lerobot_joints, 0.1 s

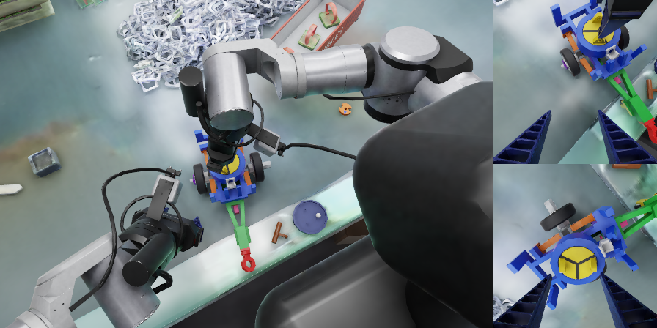R joints -84 -20 65 -74 -73 87 116, 390 42 143, -2 0 -100, -70 71 1, 67. L joints -68 95 -92 -139 40 30 45, 312 185 153, 40 -41 -82, -71 -71 0, 65. Camera 92 151 918, 31 -17 -94, -48 -88 0
{"right_j1.pos": -84.1, "right_j2.pos": -20.2, "right_j3.pos": 64.6, "right_j4.pos": -73.8, "right_j5.pos": -72.6, "right_j6.pos": 87.3, "right_j7.pos": 115.8, "right_grip.pos": 65, "left_j1.pos": -67.6, "left_j2.pos": 94.7, "left_j3.pos": -91.5, "left_j4.pos": -138.7, "left_j5.pos": 39.8, "left_j6.pos": 29.8, "left_j7.pos": 45.3, "left_grip.pos": 63}

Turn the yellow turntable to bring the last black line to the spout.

{"right_j1.pos": -83.9, "right_j2.pos": -19.9, "right_j3.pos": 64.7, "right_j4.pos": -73.4, "right_j5.pos": -72.3, "right_j6.pos": 87.0, "right_j7.pos": 115.5, "right_grip.pos": 65, "left_j1.pos": -67.6, "left_j2.pos": 94.7, "left_j3.pos": -91.5, "left_j4.pos": -138.7, "left_j5.pos": 39.8, "left_j6.pos": 29.8, "left_j7.pos": 45.3, "left_grip.pos": 63}
